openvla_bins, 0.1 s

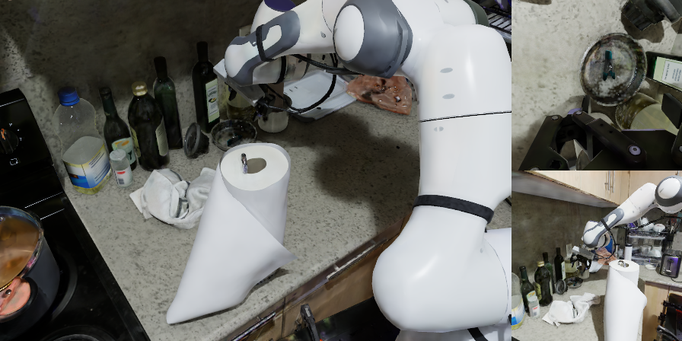R -33 -166 1234, -25 54 80, -73 -65 21, 84. Camera 846, 0 -73 -69

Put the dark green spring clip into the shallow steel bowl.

129 127 125 128 128 128 255
